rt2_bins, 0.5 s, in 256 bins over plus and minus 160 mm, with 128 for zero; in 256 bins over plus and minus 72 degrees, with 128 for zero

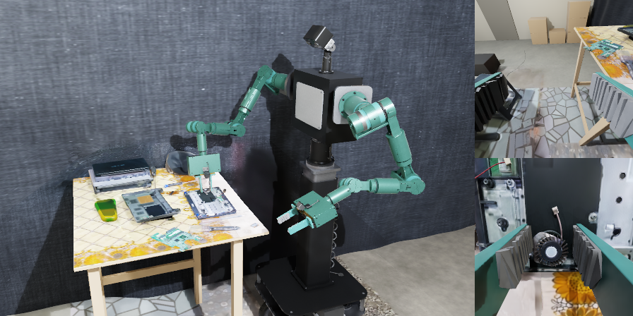R 490 -121 31, 0 23 -97, 100 0 0, 38. L 364 478 125, 93 1 -36, 0 -100 -4, 80. Camera 991 1676 867, -32 -88 -34, -94 34 0

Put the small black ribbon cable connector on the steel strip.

0 128 128 136 128 128 128 116 128 128 128 128 128 128 3
